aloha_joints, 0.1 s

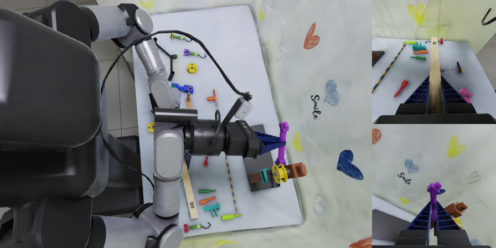R joints -43 -17 43 -126 36 93 -83, 502 -79 393, 99 -6 -11, 4 -70 71, 14. L joints -37 41 -75 -94 -75 -12 -18, 253 -86 44, 9 -88 -46, -99 -10 1, 26. Camera 254 -169 970, 3 27 -96, 99 -12 0
[-0.647, 0.708, -1.301, -1.648, -1.312, -0.214, -0.317, 0.25, -0.752, -0.302, 0.754, -2.199, 0.634, 1.614, -1.445, 0.13]

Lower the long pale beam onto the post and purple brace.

[-0.766, 0.894, -1.420, -1.860, -1.376, -0.092, -0.514, 0.12, -0.752, -0.302, 0.754, -2.199, 0.634, 1.614, -1.445, 0.00]
